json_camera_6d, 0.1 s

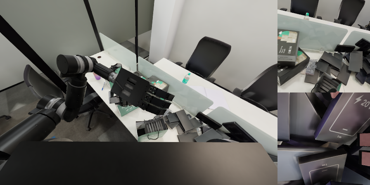R 618 619 599, -16 -6 99, 91 -40 12, 69, tips -36 89 160, 5 174 197, -23 183 161, -21 201 132. L 28 43 477, 19 92 34, -98 20 -1, 103, tips -30 -94 162, 21 -203 203, 17 -228 178, 16 -246 146. Base. Camera 947, 0 -59 -81
{"right": {"position": [0.618, 0.619, 0.599], "rotation": [-0.382, -0.916, -0.122, 0.910, -0.396, 0.122], "gripper": 0.069, "thumb": [-0.036, 0.089, 0.160], "index": [0.005, 0.174, 0.197], "middle": [-0.023, 0.183, 0.161], "ring": [-0.021, 0.201, 0.132]}, "left": {"position": [0.028, 0.043, 0.477], "rotation": [0.078, 0.335, -0.939, -0.980, 0.201, -0.010], "gripper": 0.103, "thumb": [-0.030, -0.094, 0.162], "index": [0.021, -0.203, 0.203], "middle": [0.017, -0.228, 0.178], "ring": [0.016, -0.246, 0.146]}, "base": [0.000, 0.000, 0.000]}

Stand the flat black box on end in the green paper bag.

{"right": {"position": [0.604, 0.590, 0.575], "rotation": [-0.381, -0.915, -0.132, 0.909, -0.397, 0.125], "gripper": 0.068, "thumb": [-0.035, 0.089, 0.160], "index": [0.006, 0.175, 0.198], "middle": [-0.023, 0.183, 0.161], "ring": [-0.021, 0.201, 0.132]}, "left": {"position": [0.028, 0.043, 0.477], "rotation": [0.078, 0.334, -0.939, -0.980, 0.200, -0.010], "gripper": 0.102, "thumb": [-0.030, -0.094, 0.162], "index": [0.021, -0.203, 0.203], "middle": [0.017, -0.228, 0.178], "ring": [0.016, -0.246, 0.146]}, "base": [0.000, 0.000, 0.000]}
